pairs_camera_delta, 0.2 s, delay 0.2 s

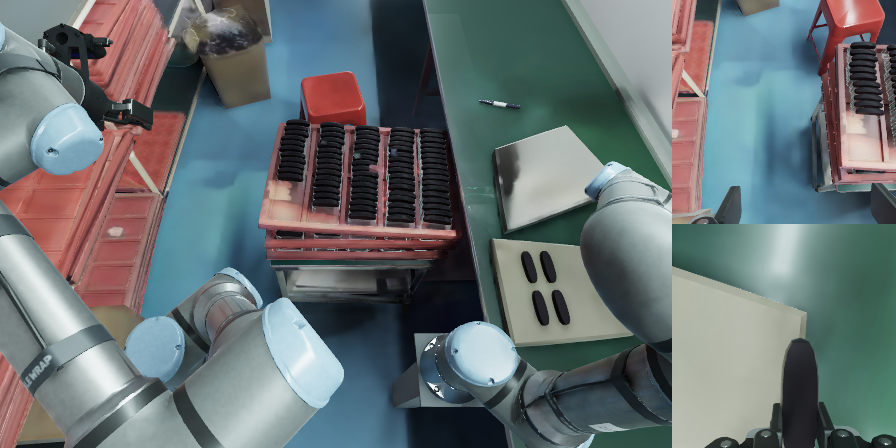R 684 91 908, 0 49 87, 98 -19 11, 25. L -396 -186 713, 2 4 100, 100 1 -2, 88. Camera 936, -1 -48 -88

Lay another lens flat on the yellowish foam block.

R: position x=-92 y=+102 z=-32 rotation rx=+0.4 ry=+5.1 rz=+8.4 grip=-25
